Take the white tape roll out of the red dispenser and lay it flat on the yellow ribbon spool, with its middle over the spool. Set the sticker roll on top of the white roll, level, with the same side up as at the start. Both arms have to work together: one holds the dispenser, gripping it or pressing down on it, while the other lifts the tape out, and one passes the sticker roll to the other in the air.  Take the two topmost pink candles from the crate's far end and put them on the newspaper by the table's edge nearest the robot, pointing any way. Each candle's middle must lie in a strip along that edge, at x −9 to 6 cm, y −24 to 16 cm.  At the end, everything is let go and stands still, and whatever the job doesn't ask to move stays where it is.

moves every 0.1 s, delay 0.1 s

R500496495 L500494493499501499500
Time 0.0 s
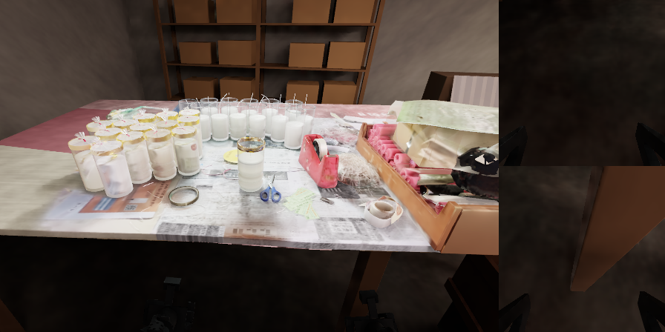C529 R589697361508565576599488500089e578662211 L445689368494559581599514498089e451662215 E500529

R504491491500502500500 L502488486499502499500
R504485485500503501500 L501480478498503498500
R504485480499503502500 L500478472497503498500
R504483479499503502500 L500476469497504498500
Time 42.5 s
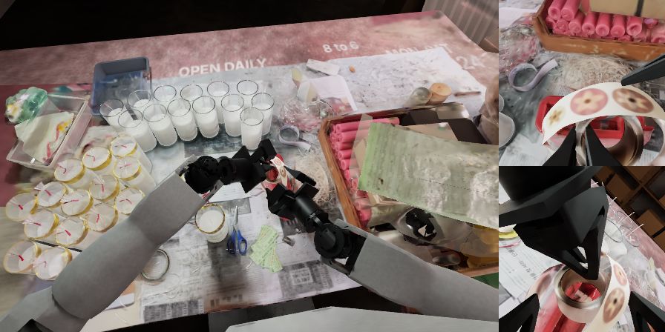C562 R517651319453534582561445557075e636632219 L513656331573558538539511408007e403633228 E490562

R531486498493495495500 L464504513496501508493
R532487511492495494500 L459505514496501509493
R532484520493495494500 L460504515496502509493
R529486521492494494500 L461504514495502509493
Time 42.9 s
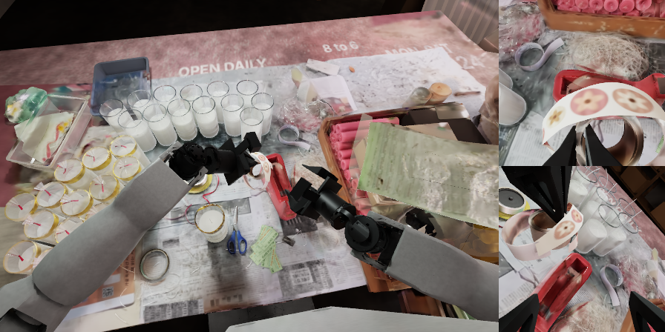C562 R528647319451544575555449566075e648621221 L501657335568566533535510407007e398627232 E490562

R529485522492494494500 L461505514495501509493
R529486524492494493500 L461503515496501509493
R529487525492494493500 L461503514496502509493
R529489528492494493500 L461503514496502509493
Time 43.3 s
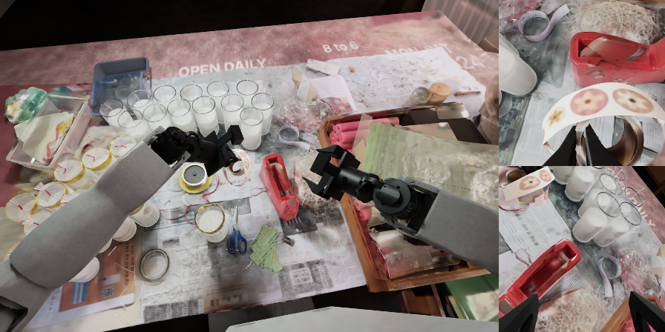C562 R538642326447557563544455577075e657608231 L488660340560576525531507405007e393620237 E490562

R530490531492494493500 L460502515496501509493
R528492532492494493495 L461502515496501508493
R527491534492494493495 L461503515496501508493
R525492536491494493493 L461503515496501509493
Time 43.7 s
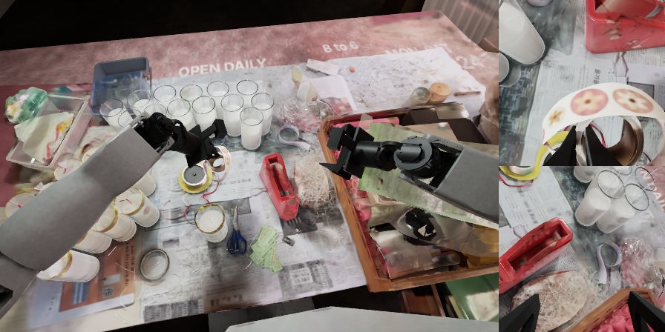C562 R549641336447569550532462587071e661598240 L473663345552583518528504404007e389613242 E490562

R523493536491494493500 L461502514496502509493
R523494539491494493494 L462503514496502508493
R524494542490493493500e488496534 L463504515496502508493
R525494545489493492493e485498537 L470515512497501506493
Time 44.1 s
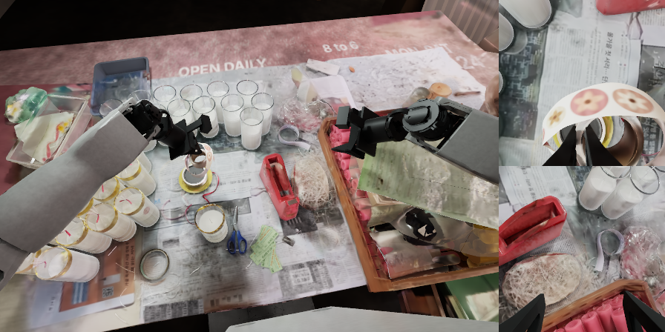C562 R557641346450579536522472593063e660594249 L459666349542590511525500403007e387608247 E490562

R525495546488492492500e481499541 L478522510498501505494
R525495548487491492494e477500545 L488531504
R528494551486491491500e473500549 L499536499
R529494554485490491494e470499551 L504526497
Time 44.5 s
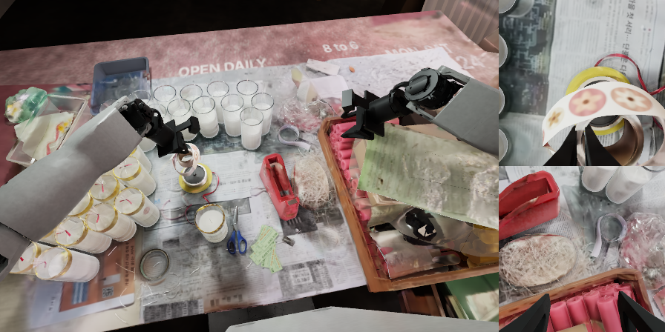C562 R564643356454586522513482597055e656594259 L449674354536593510525500403006e388607249 E490562

R529493554485490491495e466498554 L505517496
R523493544488492493500e471497545 L502506498
R525493545488492492500e470495546 L501501500
R527494545488492492500e468493546
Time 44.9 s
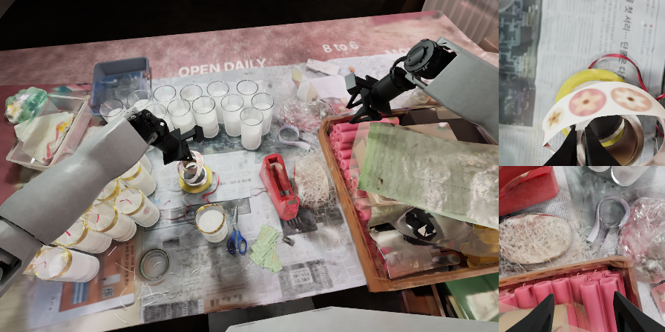C562 R571644367459591507504494600049e650595270 L451681352537593507524498403006e390609249 E490562

R530496543488492493494e469491544
R532498540489493493494e470489541
R535500535491494494495e475487534
R534502530493495495500e479487528
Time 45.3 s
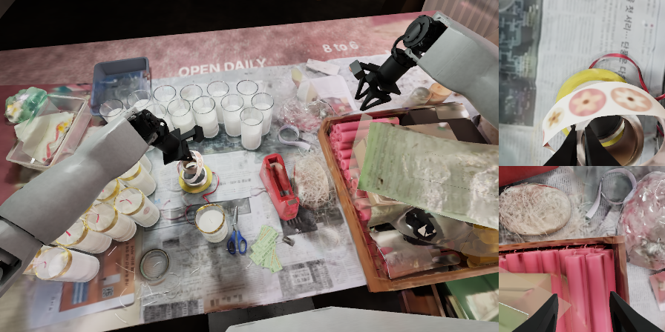C562 R582645378467594490494508599042e641593283 L451681352537593508524499403006e390609249 E490562

R532502523496497497500
R527503515497498498500
R519504508497499499500
R515505505
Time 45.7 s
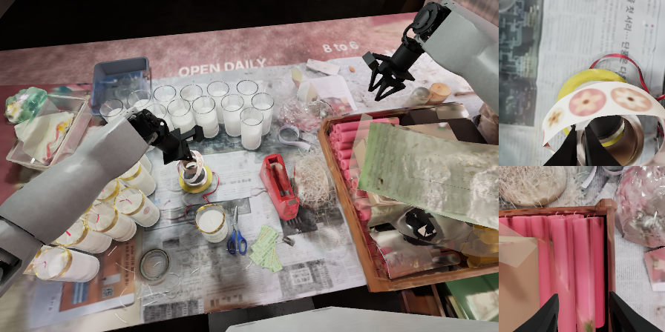C562 R595646386472595484490514598041e636590290 L451681352537593508524499403006e390609249 E490562

R513505504498499499500e499490506
R513504503e499487507
R512500505499499499500
R509493508
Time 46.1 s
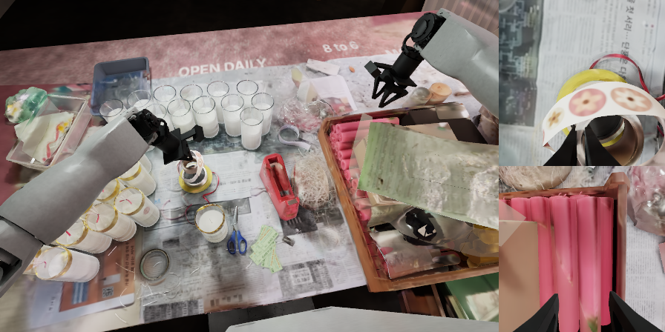C562 R600652386475594479488519597041e635588292 L451681352537593508524499403006e390609249 E490562

R507497505
R507500502499500500500
R506501501e499490505
R505501502498499500500e499489506
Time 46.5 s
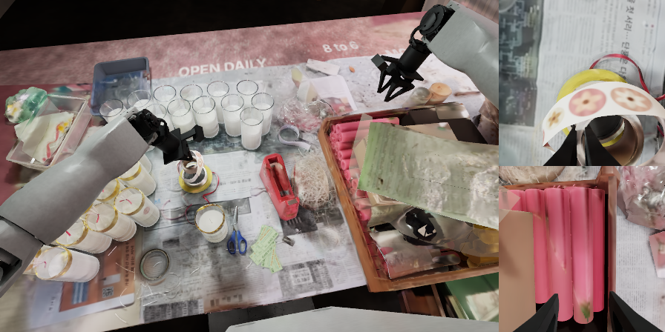C562 R604651388475595479488518598041e634587293 L451681352537593508524499403006e390609249 E490562

R505498503
R503490507
R500494503
R500498499
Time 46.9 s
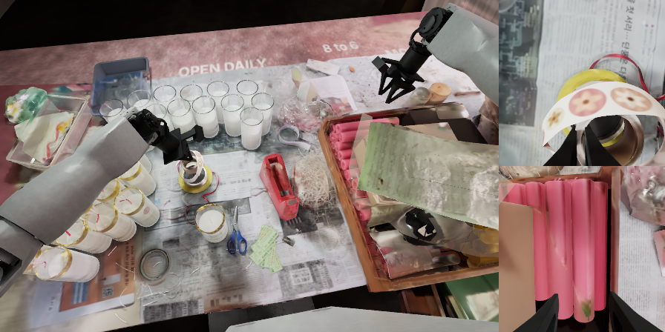C562 R605651389475594478488519597041e634585295 L451681352537593508524499403006e390609249 E490562

hold
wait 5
R497513497498501502500 L499513501
R495527493496502503500 L498528501
R496527492496501502500 L499526499
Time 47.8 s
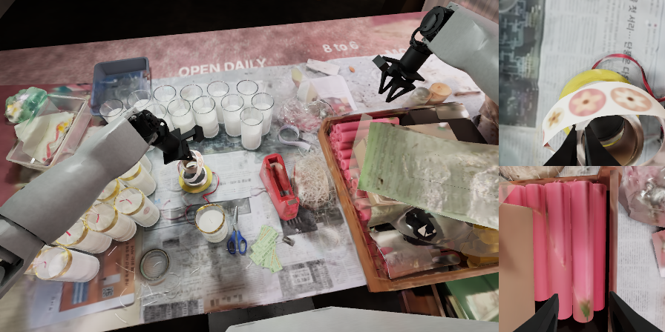C562 R605652389473594478488520597041e633585295 L450683353537593509524500403006e391610250 E490562

R493531490496500502500 L501520496
R493532492496501504500 L501515499
R493537491495502505500 L501515501
R494539493496501503500e484510505 L500509500501499500518
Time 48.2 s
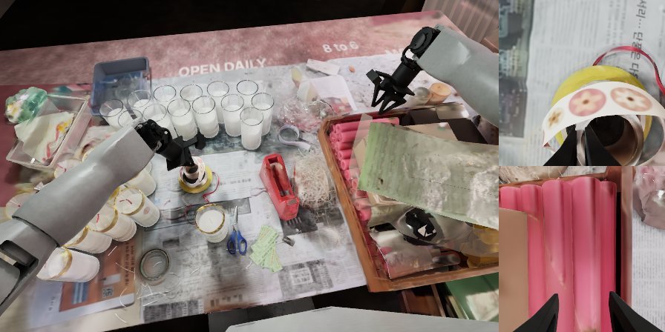C562 R603664386469591473488525596041e629590295 L450692352537593508524499403006e393613250 E490562

R494541493497501502500e482511506 L500505498500500500518
R496524497 L500502498499500500516
R495511502
R500500500500500500500 L500500500 B500500500
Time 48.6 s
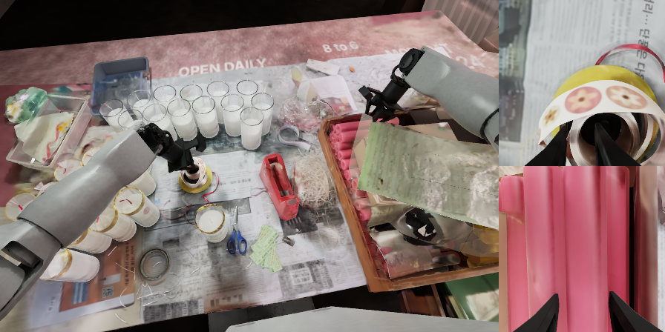C562 R602677383467589469488528595041e625594297 L450694352537593509524500403023e394614249 E490562

R500500500500500500500
R496497499
R497500500
hold
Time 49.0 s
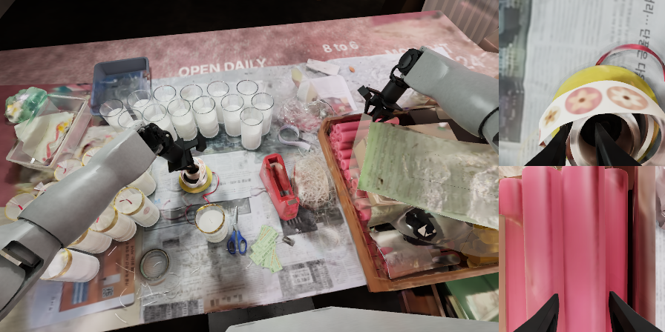C562 R601677383466589470488528595041e624595297 L450694352537593509524500403023e394614249 E490562

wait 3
R500501501 L498493500
R500503502 L496487499
R499505501 L493475498
R497507499500500501500 L490464498
R497505499 L487469502
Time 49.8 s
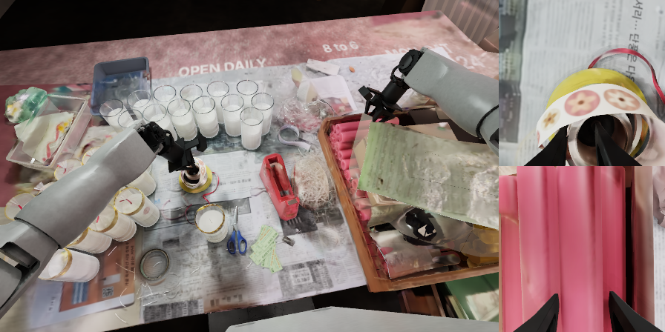C562 R602678384466589470489528595041e623595297 L451691351537593508523499403023e393613249 E490562

R499502500 L490468503501499500512
R500502499 L494466499500500500512
R499502499e503494501 L498459497500500500508
Re503493501 L496469501
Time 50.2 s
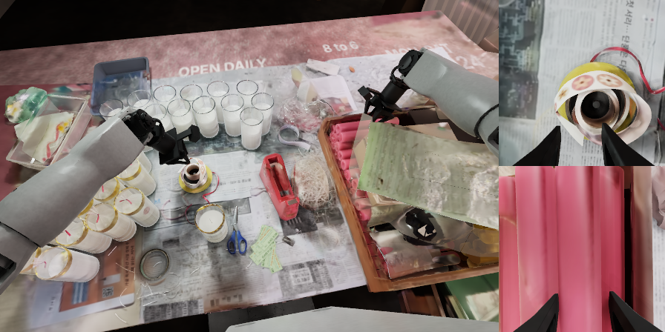C562 R602678384465589470489528595041e622595298 L448678351537593508523499403034e388608248 E490562

R500499500501500499475 L494468502501500500511
R500499499500500500475 L495465500500500500511
R500500500501500500483 L495458499500500500507
R500500500501500500483 L496467502
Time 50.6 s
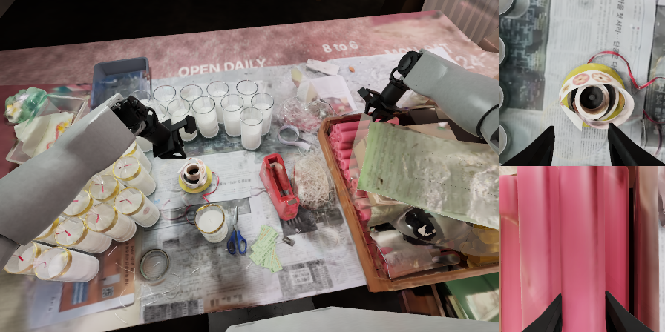C562 R602679383465589469488528595033e623594298 L448667351537593508523499403044e385604248 E490562

R500499500501500500483 L496473502501499500505
L497477499500499500505
R500490500 L497485498
R500481500 L498492499
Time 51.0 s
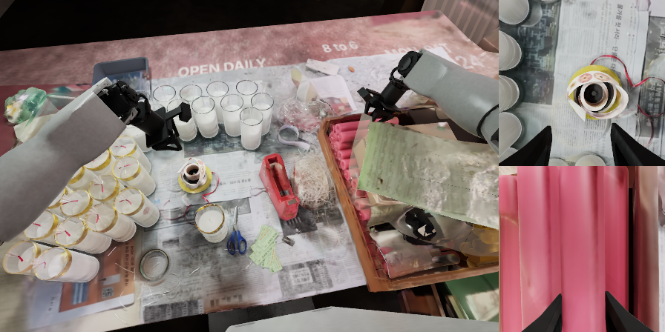C562 R601679383465589470488528595033e624594297 L447657352537592510524500403048e382601248 E490562

R496468500 L498496500
R495460497e521475497 L498497499
R496463499e519476498 L498497500
R486467501502500501490 L499497500
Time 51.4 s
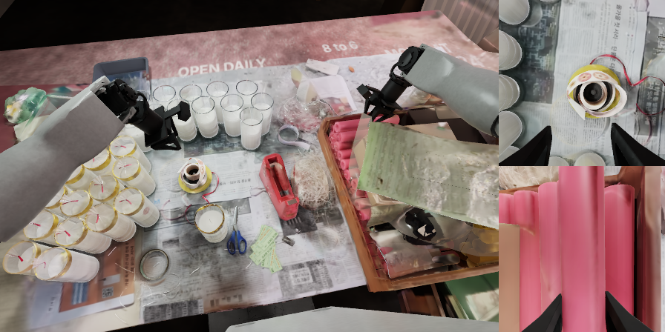C562 R599672381466589469487528595033e629590296 L446656352537592510524500403048e382600248 E490562

R474473499503501502490 L500498500
R464481493502500502490
R464486492502500502490
R462488492502499502490
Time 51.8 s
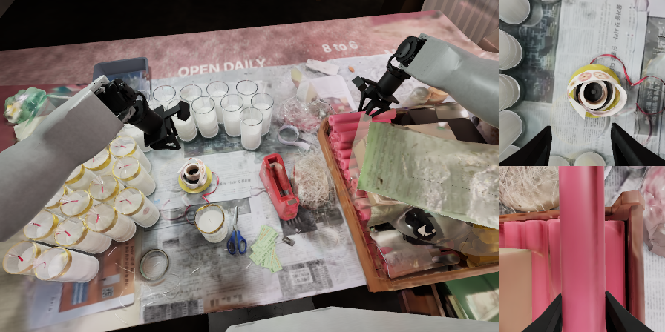C562 R590665381465590474489524597033e633586294 L446656352537592510524500403048e382600248 E490562

R461489491501499502490
R462489492501499502490
R462489493502499502490
R461489491502499503490
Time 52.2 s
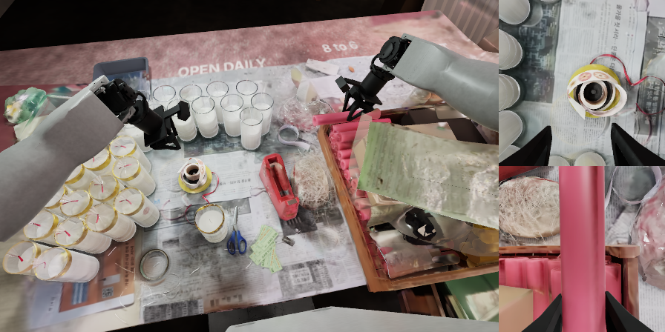C562 R576663380464591478489519597033e633586294 L446656352537592510524500403048e382600248 E490562

R461489490502500503490
R461491486
R461492483501499502490
R462492479501498502490 L500498500
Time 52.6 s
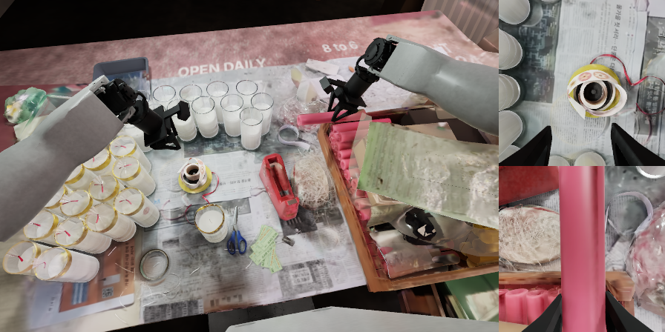C562 R562661377463591483490514598033e633587294 L446656352537592510524500403048e382600248 E490562

R464492476501498502490
R469493472500498502490
R473495469500498502490
R478497465500498502490
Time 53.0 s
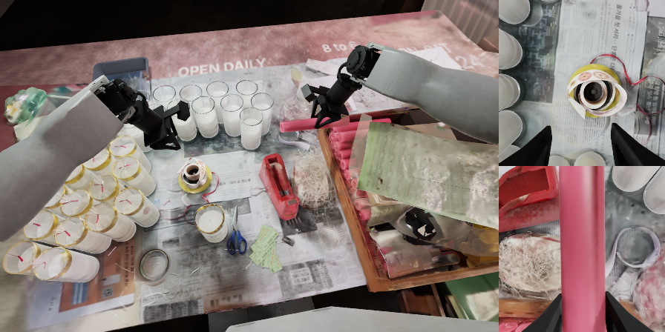C562 R548660369461591485487510599033e634589293 L446656352537592510524500403048e382600248 E490562

R483497464
R488498462499499502490
R489499460e513505484
R491500459498498501490e513506484
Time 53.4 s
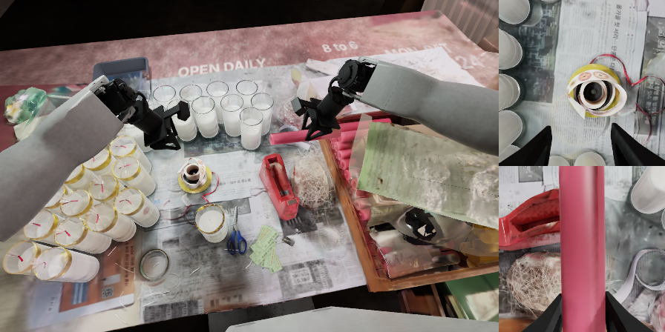C562 R540660358460591487486508599033e637590289 L446656352537592510524500403048e382600248 E490562

R492503458498498501490
R492504457498497501490
R492502457498498501490
R491500457
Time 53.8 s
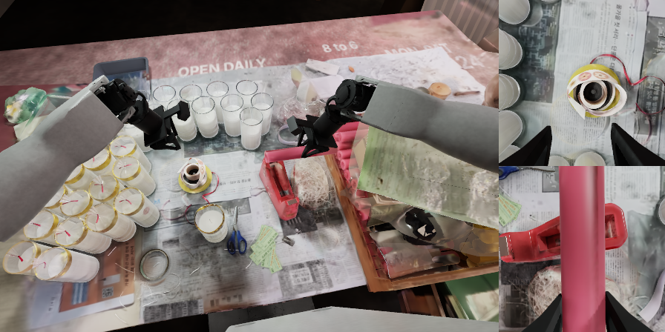C562 R536662343459590487483507598033e641593283 L446656352537592510524500403048e382600248 E490562

R491500458498498501490
R491500458498497501490
R492501458498498501490
R491501457498498501490
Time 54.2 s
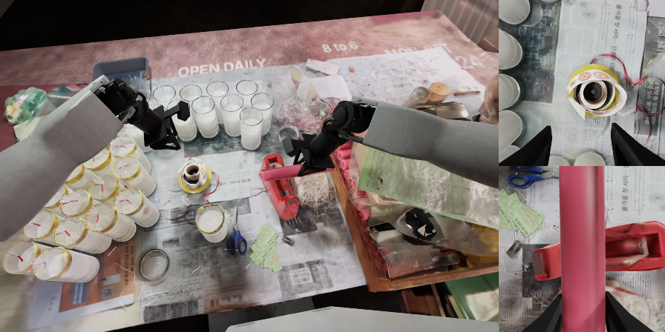C562 R532663329458590487482506598033e644594278 L446656352537592510524500403048e382600248 E490562

R491502456498498501490
R491502457498497501490
R491501456498497501490
R492501457498498500490
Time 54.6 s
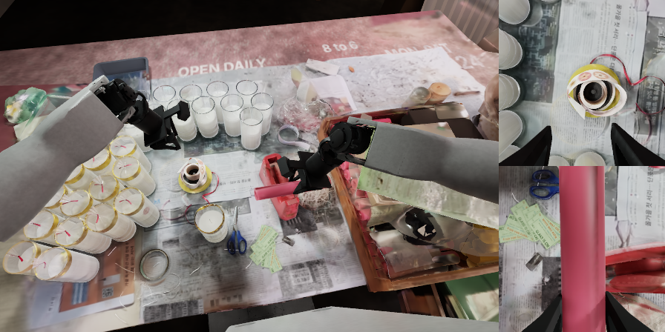C562 R528664316457589487480504598033e646596275 L446656352537592510524500403048e382600248 E490562

R492501457
R491502457498498501490
R491501457498497501490
R492502456498497501490
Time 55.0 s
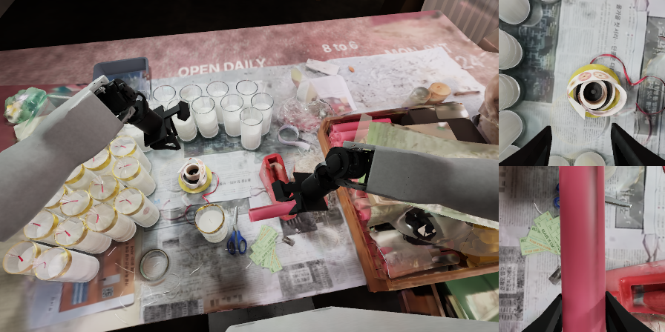C562 R524665302456589487479504598033e647598271 L446656352537592510524500403048e382600248 E490562

R491501456498497501490e501509488
R491502457
R490504455
R490508457498499500490
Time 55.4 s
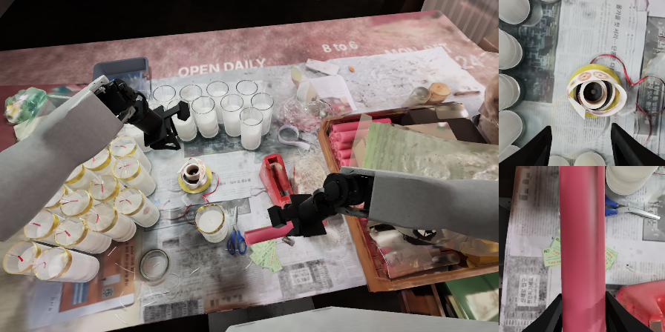C562 R521667288456589487477503597033e648602267 L446656352537592510524500403048e382600248 E490562

R488510458
R489515461499500499490
R490519463498501498490
R490524466498502498490
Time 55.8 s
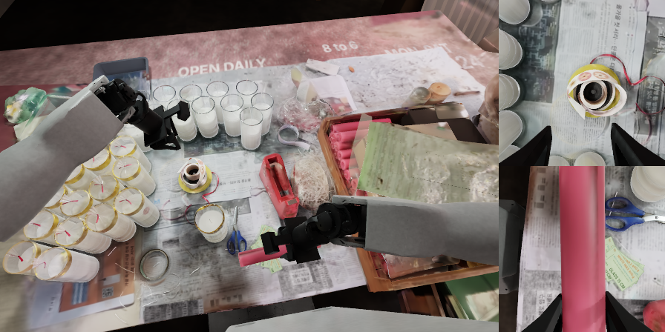C562 R517673276457590490479501598033e646608263 L446656352537592510524500403048e382600248 E490562

R490527469498502498490
R492530472499503497490
R492529474498503496490
R495517481498502498490e491509497
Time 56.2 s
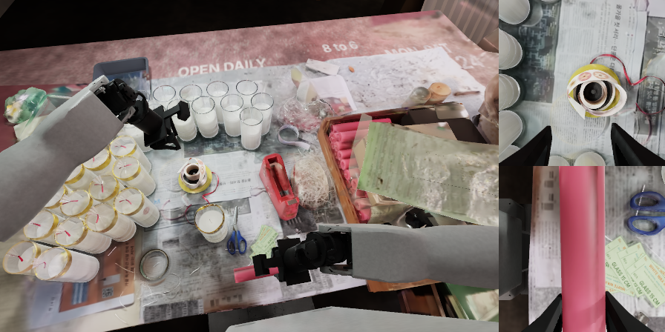C562 R514685267460592493484501599033e642616258 L446656352537592510524500403048e382600248 E490562

R495514484498501499490
R495514488498501499490
R495516493500502498490
R496510490
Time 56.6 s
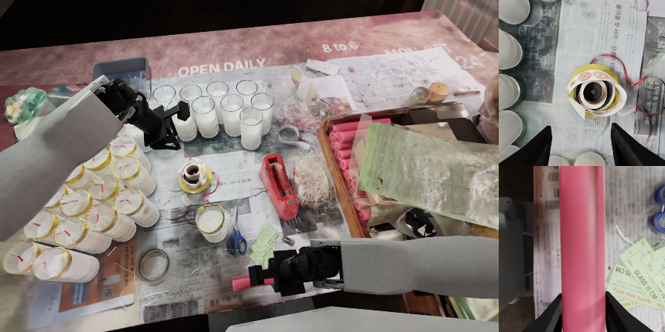C562 R513693264463593495488501599033e639620256 L446656352537592510524500403048e382600248 E490562

R497507487497499500490
R499507491
R499508493
R499506495e498497506
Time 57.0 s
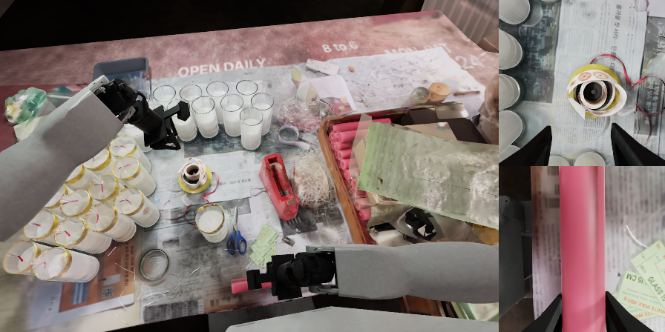C562 R512697261463593494488502599033e637622254 L446656352537592510524500403048e382600248 E490562

R499503495e498496508
R499502493
R498502499
R498504498
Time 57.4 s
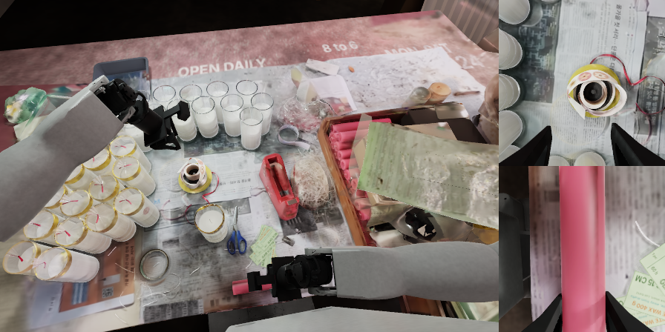C562 R512701260464593494488502599033e637622255 L446656352537592510524500403048e382600248 E490562

R499502496
R499499495
R500498495
R500498495e499495508
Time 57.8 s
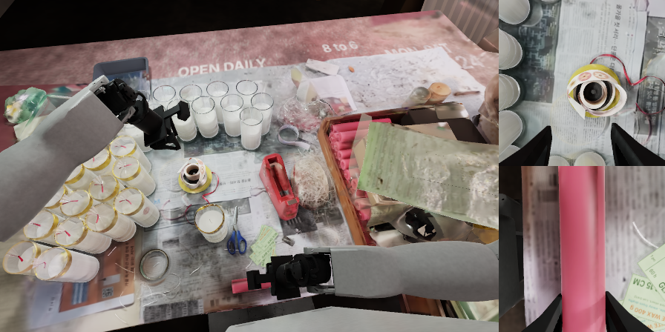C562 R512702261463593494488502599033e636623255 L446656352537592510524500403048e382600248 E490562

R500498495e499495508
R500497496
R500496497
R500498497
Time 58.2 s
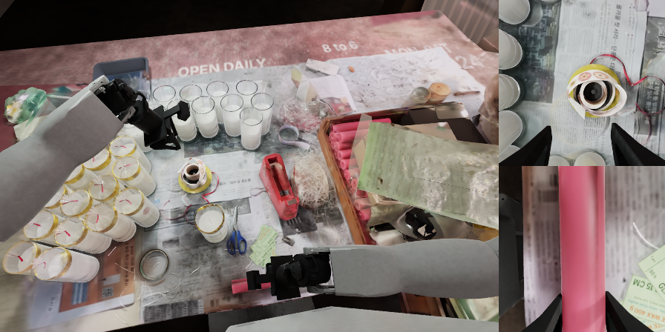C562 R512702261463593494488501599033e636622257 L446656352537592510524500403048e382600248 E490562

R500498497
R500498497
R500498499
hold
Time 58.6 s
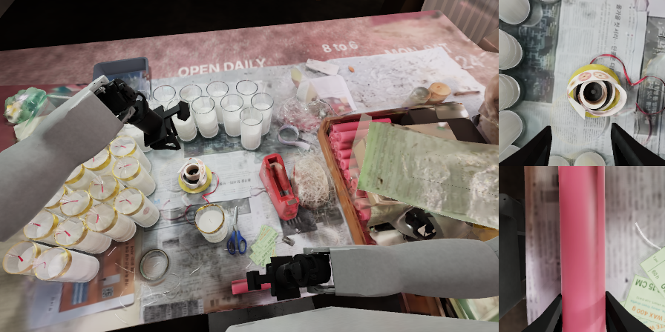C562 R512702260464593493488502599033e636622257 L446656352537592510524500403048e382600248 E490562

hold
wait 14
R500499499500500500515
R500499500500500500515
R500498500500500500513
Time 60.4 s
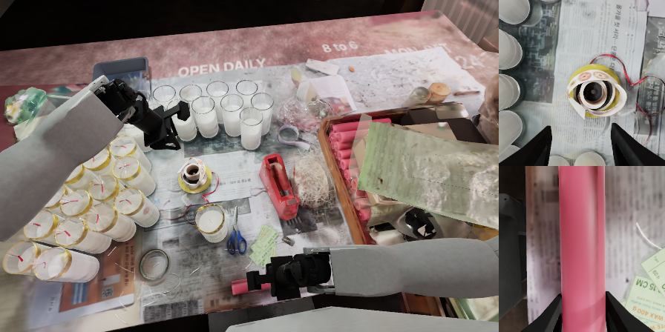C562 R512702260463593493487502599039e636622257 L446656352537592510524500403048e382600248 E490562

hold
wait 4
R500497500
R501485500
R500473500
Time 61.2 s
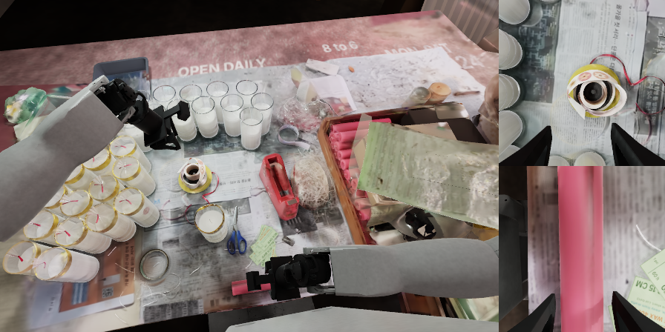C562 R511701260463593493487503599047e636621258 L446656352537592510524500403048e382600248 E490562

R503459509500498502500
R509454522500497503500
R515452535500496503500e520459527
R516453543501495504500e521454528
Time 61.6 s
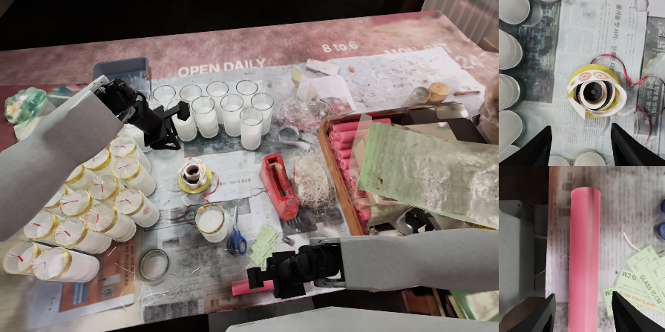C562 R512686262461591489484505599047e640615261 L446656352537592510524500403048e382600248 E490562

R516457541500495504500e519456523
R517460541500496503500e518459517
R518468540501497502500
R515475536
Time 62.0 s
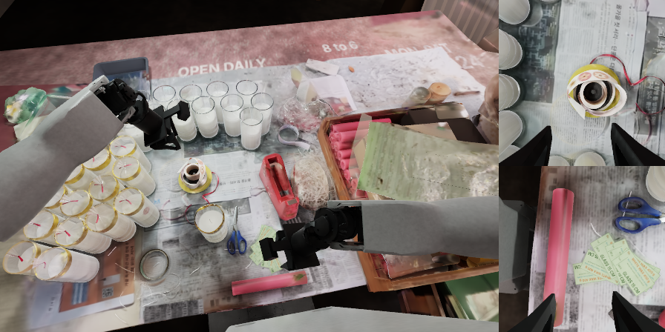C562 R518672275457589485477505597047e646602269 L446656352537592510524500403048e382600248 E490562

R515481534
R516484533
R518488536
R519489536
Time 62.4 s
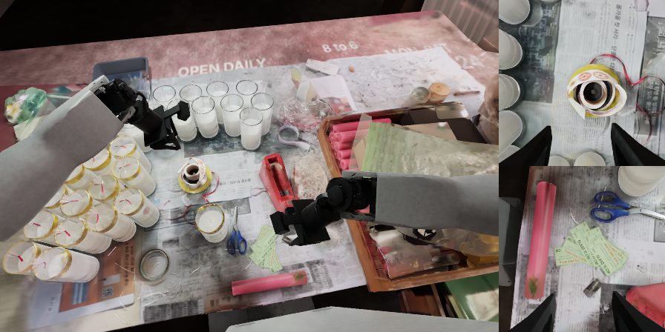C562 R523665287457589484475505597047e650594271 L446656352537592510524500403048e382600248 E490562

R518490539501502499500
R519492537
R518493537500502499500
R518492537
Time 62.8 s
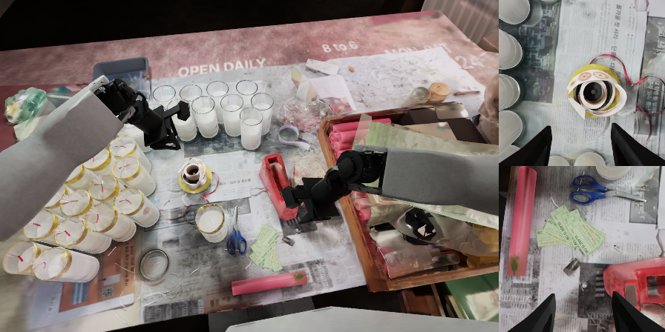C562 R530662300457589484477506597047e652588272 L446656352537592510524500403048e382600248 E490562

R518491537500502498500
R518491537501502498500
R517491537501502499500
R518492537501502499500
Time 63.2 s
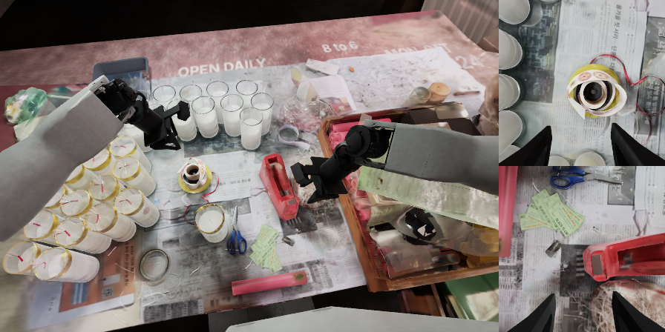C562 R536660313458590484478507597047e653585273 L446656352537592510524500403048e382600248 E490562

R519492537
R519492537500502498500
R518491537501502498500
R517491538501502499500
